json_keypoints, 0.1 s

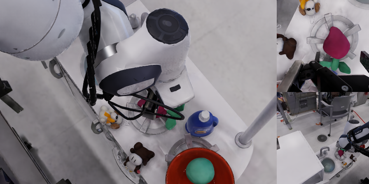R 639 -15 97, -1 0 -100, 83 56 -1, 75. Camera 418 -250 983, 20 29 -94, 82 -58 0
{"arm": {"points": [640.3, -15.0, 217.2, 600.3, -42.0, 97.5, 678.6, 11.5, 96.9]}}

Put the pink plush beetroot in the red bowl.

{"arm": {"points": [639.4, -13.9, 170.2, 599.1, -40.3, 50.4, 677.8, 13.3, 50.0]}}
